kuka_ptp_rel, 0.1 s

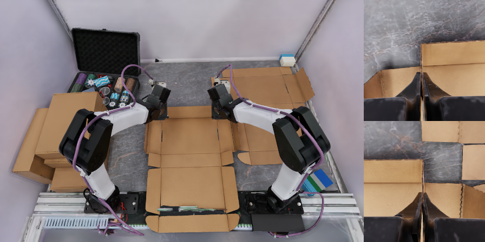R joints 31 104 63 -14 19 24, 378 -121 53, 62 1 -78, 2 -100 0, 1. L joints -30 103 61 -13 -18 -24, 378 133 51, 62 -1 -79, 0 -100 1, 1. Camera -110 12 852, 49 3 -87, 1 -100 -3

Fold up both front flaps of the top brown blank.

R: PTP_REL {A1 0.06, A2 0.08, A3 -1.56, A4 3.70, A5 0.94, A6 -0.67}
R: GRIP(0.0)
L: PTP_REL {A1 -0.04, A2 0.33, A3 -1.15, A4 3.45, A5 -0.57, A6 0.78}
L: GRIP(0.0)
